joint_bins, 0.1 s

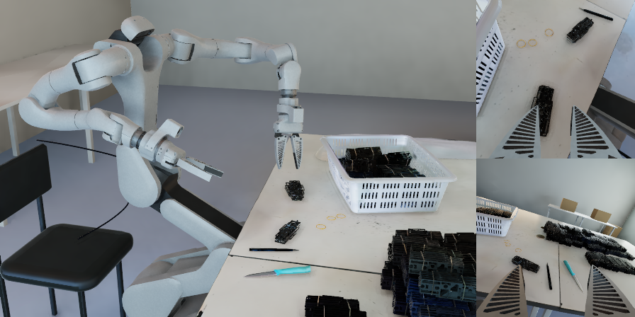R joints -155 6 5 -168 -19 -23 17, 369 -254 212, 94 1 -34, 11 -95 29, 119. L joints 12 61 71 -112 -70 78 -20, 490 151 116, 11 -31 -94, -81 -58 9, 58. Camera 959 -1668 824, -32 88 -34, 94 34 0

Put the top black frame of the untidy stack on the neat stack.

128 128 128 128 128 128 128 253 124 125 138 133 124 120 131 124
